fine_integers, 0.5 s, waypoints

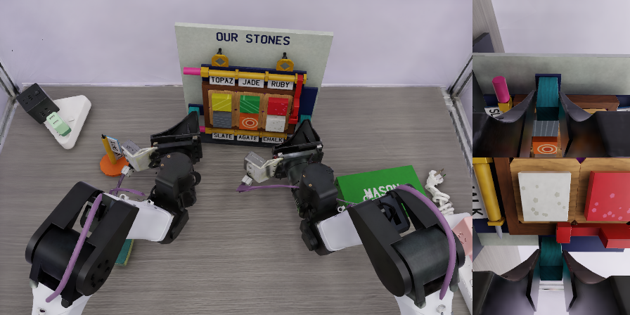R 538 -147 117, 98 20 -1, 2 0 100, 22. L 560 93 118, 99 14 -2, 2 0 100, 22. Camera -11 2 861, 54 -1 -84, -1 -100 1
53821,-14720,11747,11239,13624,13518,2192,55973,9281,11838,11550,13279,13094,2207

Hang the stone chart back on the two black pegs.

55110,-14681,12253,11243,13564,13528,0,57240,9118,12281,11472,13231,13133,0
